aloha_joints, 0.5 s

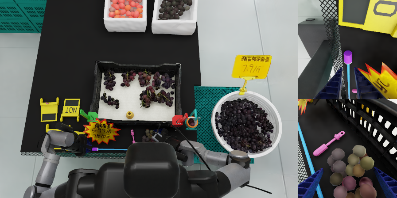R joints -27 -54 78 -107 11 13 -36, 249 -35 35, 36 71 -61, 86 -51 -9, 102. L joints 11 48 3 -112 64 89 -10, 183 318 68, -8 -25 -96, 100 0 -8, 26. Camera 79 -8 1394, 29 -1 -96, 1 -100 2
[0.201, 0.829, 0.052, -1.949, 1.112, 1.545, -0.177, 0.25, -0.478, -0.939, 1.359, -1.865, 0.191, 0.228, -0.635, 0.99]

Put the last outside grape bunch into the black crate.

[0.201, 0.829, 0.052, -1.949, 1.112, 1.545, -0.177, 0.26, -0.502, -0.896, 1.374, -1.816, 0.177, 0.226, -0.631, 0.94]
